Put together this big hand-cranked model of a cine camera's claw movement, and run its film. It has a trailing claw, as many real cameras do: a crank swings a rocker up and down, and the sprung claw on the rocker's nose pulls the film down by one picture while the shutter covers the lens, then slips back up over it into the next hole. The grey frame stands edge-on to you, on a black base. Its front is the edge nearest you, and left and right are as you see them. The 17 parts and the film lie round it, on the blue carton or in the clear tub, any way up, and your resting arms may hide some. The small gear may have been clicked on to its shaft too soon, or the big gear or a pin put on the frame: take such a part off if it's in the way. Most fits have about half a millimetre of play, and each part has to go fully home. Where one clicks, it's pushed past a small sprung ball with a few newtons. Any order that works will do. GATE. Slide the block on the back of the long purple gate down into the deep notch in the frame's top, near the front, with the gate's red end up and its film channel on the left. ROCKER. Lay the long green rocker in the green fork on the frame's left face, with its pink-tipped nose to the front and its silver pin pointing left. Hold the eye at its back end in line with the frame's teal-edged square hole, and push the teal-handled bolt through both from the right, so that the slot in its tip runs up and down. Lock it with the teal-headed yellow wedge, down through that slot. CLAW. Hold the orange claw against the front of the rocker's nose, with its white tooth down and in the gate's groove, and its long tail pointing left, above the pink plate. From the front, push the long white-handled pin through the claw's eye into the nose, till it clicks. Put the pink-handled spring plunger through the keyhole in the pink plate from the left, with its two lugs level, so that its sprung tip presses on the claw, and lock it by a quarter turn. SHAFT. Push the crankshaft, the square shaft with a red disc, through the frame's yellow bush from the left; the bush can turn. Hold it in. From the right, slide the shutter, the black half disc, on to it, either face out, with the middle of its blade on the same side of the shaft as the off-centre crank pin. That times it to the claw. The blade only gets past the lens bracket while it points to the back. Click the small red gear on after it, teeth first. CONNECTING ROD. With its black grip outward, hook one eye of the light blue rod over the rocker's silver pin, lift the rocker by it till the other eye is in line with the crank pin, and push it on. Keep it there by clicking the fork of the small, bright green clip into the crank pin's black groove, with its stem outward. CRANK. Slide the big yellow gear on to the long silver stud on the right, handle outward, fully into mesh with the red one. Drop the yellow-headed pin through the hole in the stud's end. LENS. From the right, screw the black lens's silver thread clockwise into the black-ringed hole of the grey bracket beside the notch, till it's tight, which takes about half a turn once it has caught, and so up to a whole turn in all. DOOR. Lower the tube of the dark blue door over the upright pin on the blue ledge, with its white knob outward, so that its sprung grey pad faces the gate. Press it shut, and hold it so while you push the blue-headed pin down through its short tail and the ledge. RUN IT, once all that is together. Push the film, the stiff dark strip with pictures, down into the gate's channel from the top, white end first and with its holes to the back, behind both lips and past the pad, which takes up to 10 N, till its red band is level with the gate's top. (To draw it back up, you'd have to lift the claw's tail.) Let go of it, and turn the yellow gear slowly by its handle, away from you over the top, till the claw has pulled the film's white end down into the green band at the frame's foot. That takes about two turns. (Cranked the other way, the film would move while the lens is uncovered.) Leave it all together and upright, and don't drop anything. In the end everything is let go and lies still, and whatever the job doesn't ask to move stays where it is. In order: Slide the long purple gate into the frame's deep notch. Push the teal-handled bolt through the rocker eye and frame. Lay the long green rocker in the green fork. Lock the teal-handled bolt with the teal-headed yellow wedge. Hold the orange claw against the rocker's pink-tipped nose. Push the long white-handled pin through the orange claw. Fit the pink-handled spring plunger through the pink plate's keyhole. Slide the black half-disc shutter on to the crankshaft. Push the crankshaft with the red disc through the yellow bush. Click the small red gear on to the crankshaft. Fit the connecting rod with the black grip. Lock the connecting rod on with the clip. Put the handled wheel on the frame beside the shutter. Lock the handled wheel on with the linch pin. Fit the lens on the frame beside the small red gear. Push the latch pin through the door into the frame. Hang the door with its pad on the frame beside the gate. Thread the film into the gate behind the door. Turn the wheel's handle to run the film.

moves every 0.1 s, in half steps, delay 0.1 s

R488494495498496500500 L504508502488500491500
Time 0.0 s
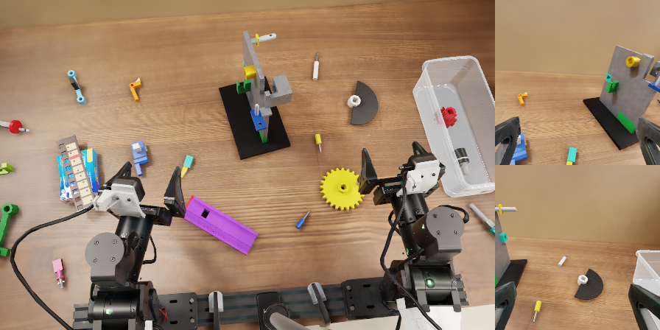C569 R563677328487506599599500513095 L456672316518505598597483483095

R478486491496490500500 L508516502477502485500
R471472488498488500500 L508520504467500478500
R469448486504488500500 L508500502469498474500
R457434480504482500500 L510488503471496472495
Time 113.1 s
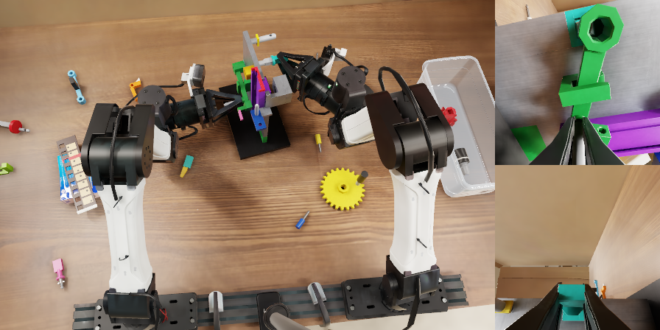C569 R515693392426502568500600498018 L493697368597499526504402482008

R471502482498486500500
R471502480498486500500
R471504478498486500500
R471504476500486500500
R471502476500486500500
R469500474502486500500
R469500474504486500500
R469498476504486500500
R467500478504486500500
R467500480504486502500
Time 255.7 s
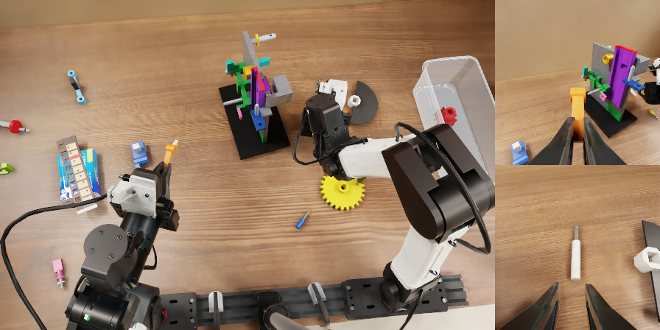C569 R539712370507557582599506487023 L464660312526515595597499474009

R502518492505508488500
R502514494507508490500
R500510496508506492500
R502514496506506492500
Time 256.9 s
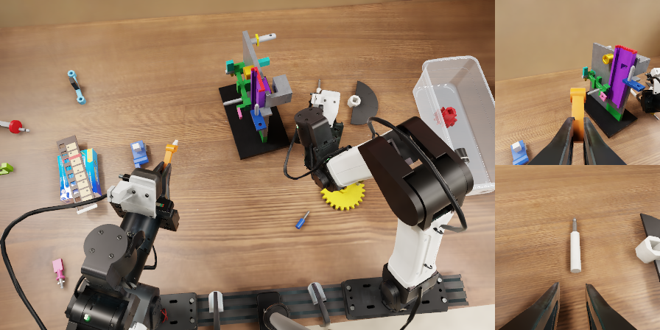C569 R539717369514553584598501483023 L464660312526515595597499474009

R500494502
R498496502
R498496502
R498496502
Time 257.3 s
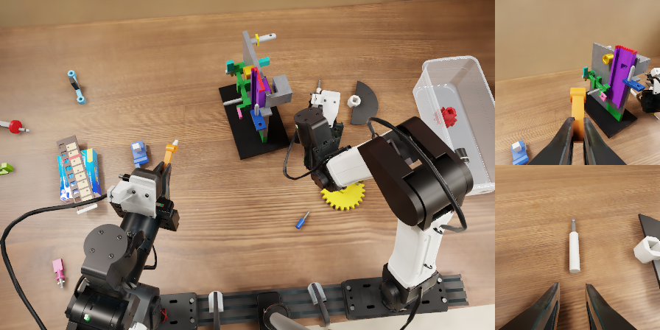C569 R539717369515552584598501482023 L464660312526515595597499474009

R498496502
R498496502
R498496502
R498496502
R500496502
R500496502
R500496502
R500496502
R500496502
R500496502
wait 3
R505504518502496500500
R510510533502494500500
R512518537500492498500
R511528527494492498500
R503532520494492498500
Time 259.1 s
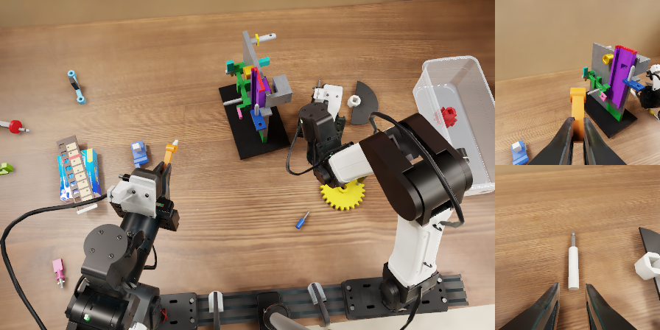C569 R541716373513550586599501484023 L464660312526515595597499474009

R499528522496494500500
R499530522496494500500
R501528518494496500500
R501526516494496500500
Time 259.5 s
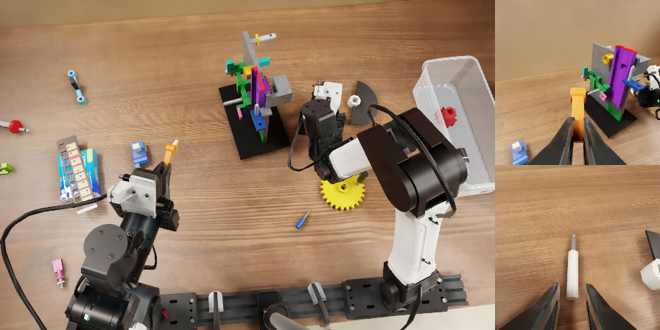C569 R541717376512550586599501486023 L464660312526515595597499474009

R501526518
R501530518
R503532516
R501528510
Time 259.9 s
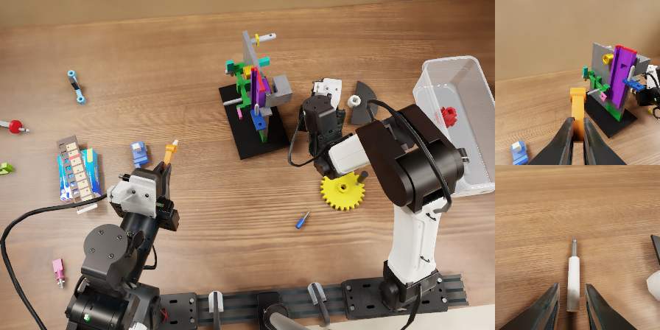C569 R541718379511550586599501486023 L464660312526515595597499474009

R502524506
R502522504
R502522504
R502522502
R502522502
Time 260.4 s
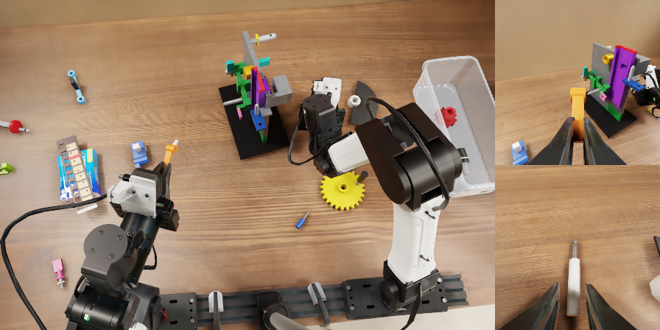C569 R541719379511550586599501487023 L464660312526515595597499474009

R502518502
R500510502
R498504502
R500502500
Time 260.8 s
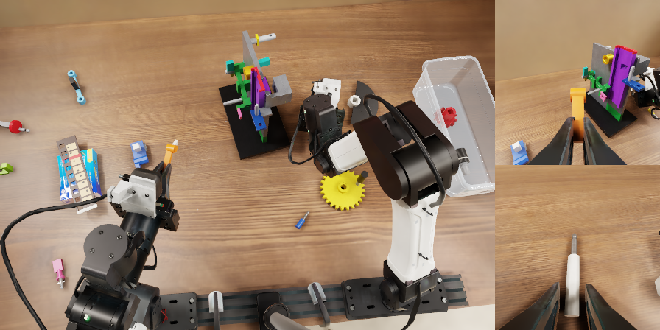C569 R541721380510552585599501487023 L464660312526515595597499474009

hold
hold
R502502498500500500477
R500502498500500500477
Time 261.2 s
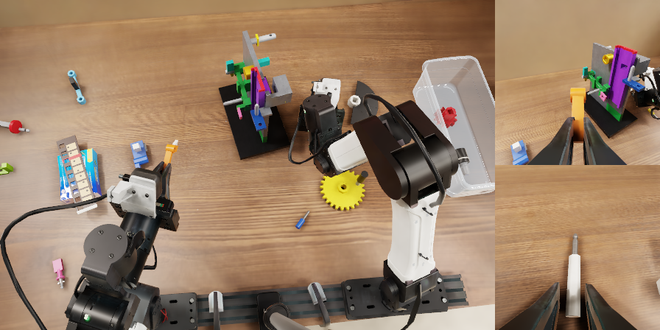C569 R541721380510552585599501487010 L464660312526515595597499474009

R500502498500500500491
R500502498500500500491
R500502498500500500491
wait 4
R502484500 L510508509495510512492
R502466500 L517514519491520522492
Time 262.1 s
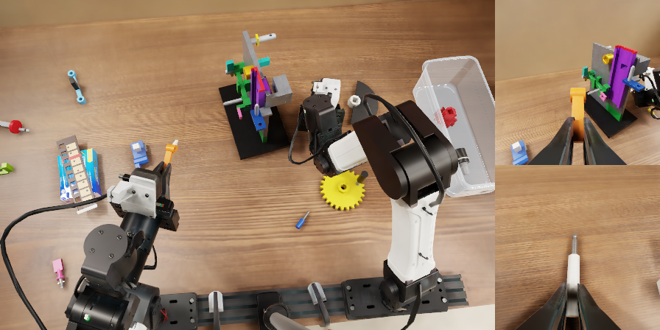C569 R541721380510552585599501487010 L464661312525516595597500474009

R502440496 L534522538491534526492
R500416494504498502491 L550518547497548524492
R497400478514492505491 L556522545499552520492
R494402456520486505491 L556524537499550518492
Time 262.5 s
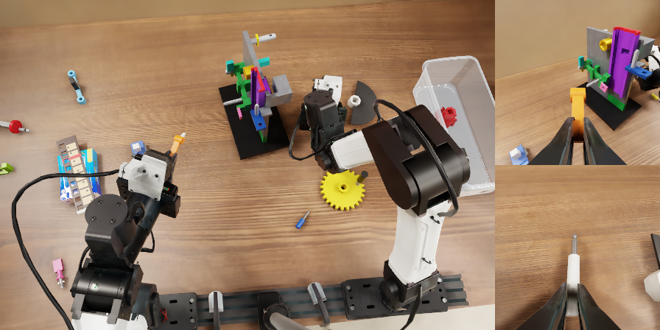C569 R541714378510552585599501488010 L467667321536527589592508461009

R495426438516482503491 L553516529501546514492
R496438432512480501491 L547510528503542514492
R496436430514478501491 L540506530505540512492
R494428428516476503491 L540506534505540512492
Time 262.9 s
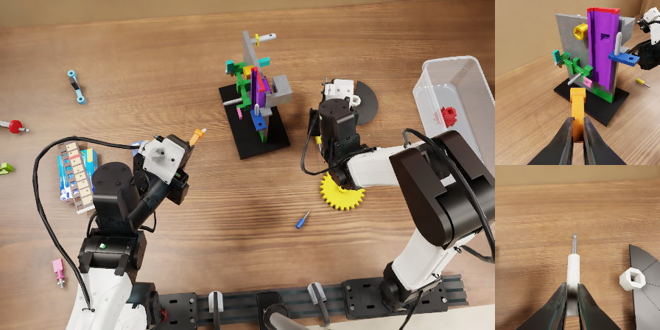C569 R543704368503547588600502496010 L473672327551532580581512443009

R490428425516476503491 L538508534505540512492
R490432425516476503491 L538506534507540512492
R490438423514476501491 L538506534507538512492
R491462445508482498491 L529494524510528509492
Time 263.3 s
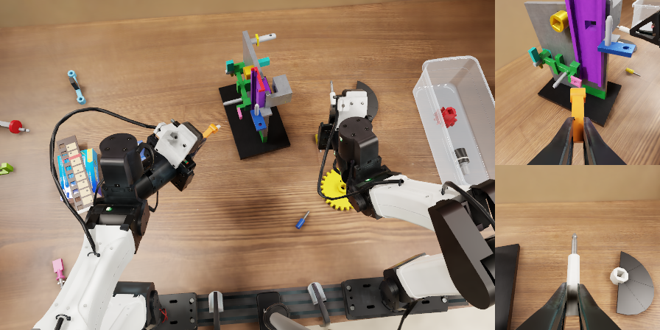C569 R544693356494538592600504505010 L478678334562539568569514429009

R491462445508480500491 L531496524510530509492
R491462435508480500491 L537500528508534508492
R494452426512478501491 L542508534505538510492
R492440427516476503491 L542514534503540512492
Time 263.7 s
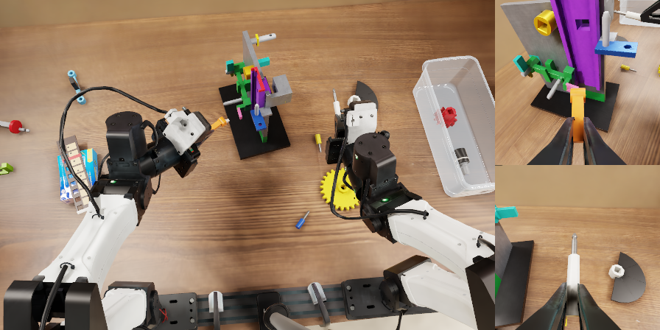C569 R545686347486534593599504513010 L481680340569542559559517421009

R492446425514476501491 L546514534505542512492
R492454431512478501491 L544510532507540510492
R491452433514478501491 L541508528508538508492
R492456431514476501491 L539508526508536508492
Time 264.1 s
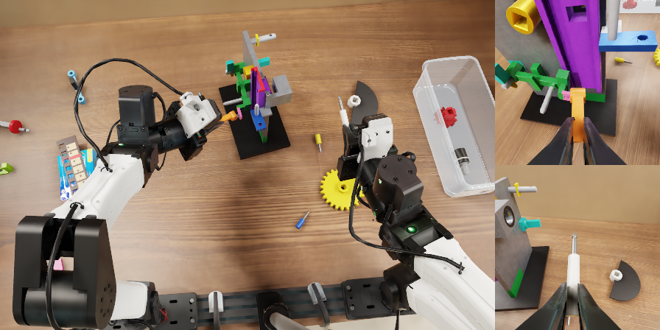C569 R545677337477528593597503523010 L485685346575548546543518412009

R492456431514476503491 L537508524508534506492
R488470453510482503491 L529502514508526504492
R490476461508484500491 L524502505508518500492
R494476464506488500491 L518502501506512498492
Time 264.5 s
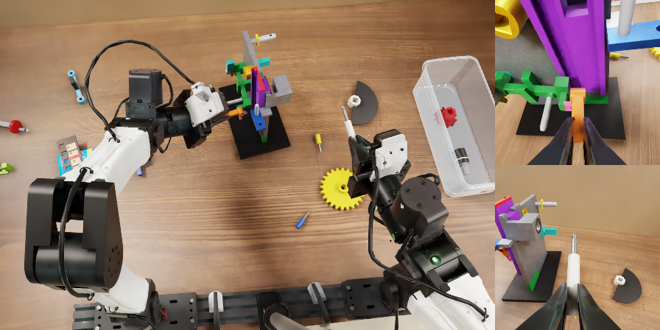C569 R545671328469523592595502531010 L488687350578550538532521408009

R496464464510488503491 L518506501502510498492
R496458470512488503491 L516506503502510498492
R493454472512490505491 L514506503500508500492
R493456476512490505491 L512508501500506500492
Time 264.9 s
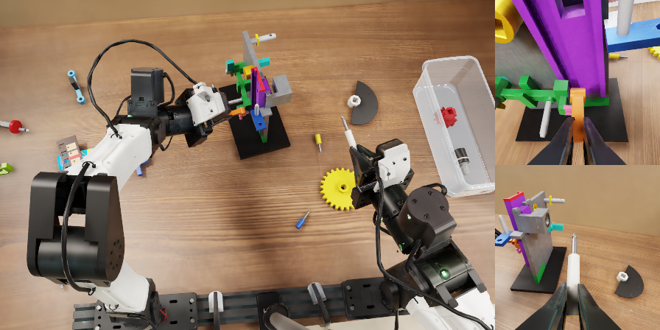C569 R545670323465522591594502535010 L489688351579549537530521407009

R497458478512492505491 L510508501
R497460478510492503491 L510510501
R497460478510492503491 L510512501
R499460480512494503491 L510514503
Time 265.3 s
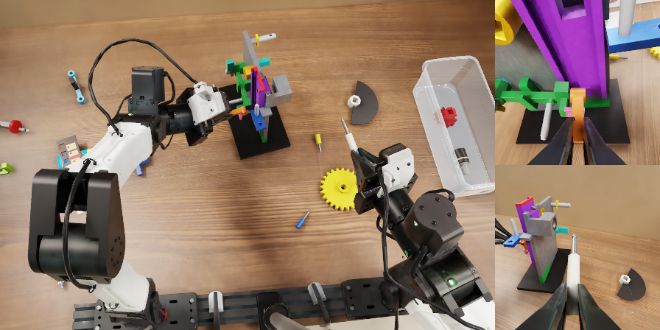C569 R545668321462520590592501538010 L489688351580548536529522407009

R499466484510496505491 L510512501
R501472488508496502491 L510508501
R501474490506498502491 L508502500
R501474490508498502491 L508502500
